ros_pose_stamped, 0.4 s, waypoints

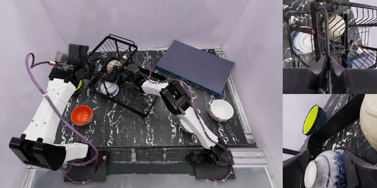R 446 245 82, 36 93 -11, 54 -30 -78, 61. L 352 273 281, 71 28 -65, 70 -41 59, 6. Camera -126 25 850, 51 2 -86, 0 -100 -2
right_pose: {position: {x: 0.4460, y: 0.2447, z: 0.0823}, orientation: {x: -0.737, y: -0.110, z: -0.328, w: 0.581}}
right_gripper: {position: 0.0607}
left_pose: {position: {x: 0.3521, y: 0.2732, z: 0.2814}, orientation: {x: 0.736, y: 0.533, z: 0.404, w: 0.106}}
left_gripper: {position: 0.0060}

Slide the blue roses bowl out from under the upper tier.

right_pose: {position: {x: 0.4259, y: 0.2315, z: 0.0882}, orientation: {x: -0.735, y: -0.123, z: -0.311, w: 0.589}}
right_gripper: {position: 0.0600}
left_pose: {position: {x: 0.3438, y: 0.2686, z: 0.2561}, orientation: {x: 0.764, y: 0.523, z: 0.368, w: 0.085}}
left_gripper: {position: 0.0000}
